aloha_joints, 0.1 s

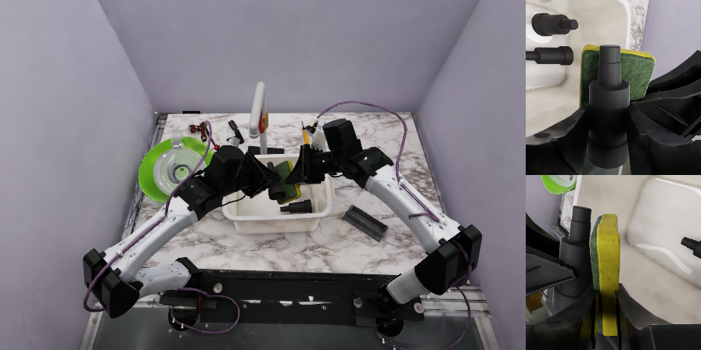R joints 35 89 87 -40 -28 32, 269 11 270, 23 77 -59, 38 -63 -67, 13. L joints -36 63 60 -28 3 -70, 261 69 274, 67 -54 -52, 18 -56 81, 37. Camera -162 30 974, 53 8 -85, 10 -99 -3
[-0.635, 1.107, 1.054, -0.485, 0.056, -1.222, 0.40, 0.619, 1.559, 1.516, -0.704, -0.497, 0.552, 0.14]

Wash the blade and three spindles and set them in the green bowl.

[-0.638, 1.109, 1.049, -0.491, 0.046, -1.227, 0.00, 0.648, 1.410, 1.369, -0.653, -0.478, 0.607, 0.00]
